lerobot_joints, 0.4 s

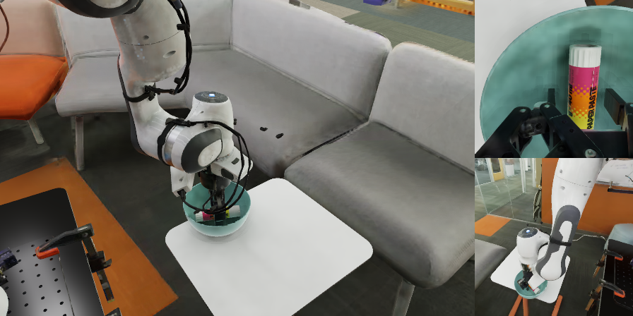R joints 12 53 2 -117 -11 170 44, 519 149 24, 0 0 -100, 35 94 0, 58. Camera 210 -475 744, 40 68 -61, 86 -51 0
{"j1.pos": 12.2, "j2.pos": 52.7, "j3.pos": 1.9, "j4.pos": -116.9, "j5.pos": -11.0, "j6.pos": 169.8, "j7.pos": 43.6, "grip.pos": 65}

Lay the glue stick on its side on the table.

{"j1.pos": 12.3, "j2.pos": 52.7, "j3.pos": 1.9, "j4.pos": -116.8, "j5.pos": -11.0, "j6.pos": 169.8, "j7.pos": 43.7, "grip.pos": 20}
